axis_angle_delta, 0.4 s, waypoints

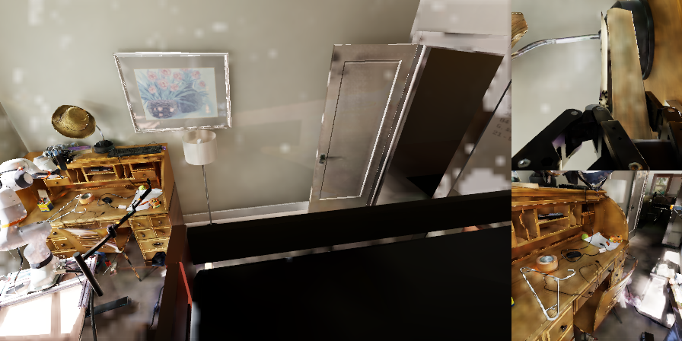R 819 -138 506, 73 -68 -2, 6 9 -99, 34. Camera -1436 -919 1466, 79 -31 -53, -37 -93 0

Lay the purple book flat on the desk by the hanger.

position: -17.3 4.7 0.5; rotation: -0.43 0.70 0.57 6.6; gripper: 0.0
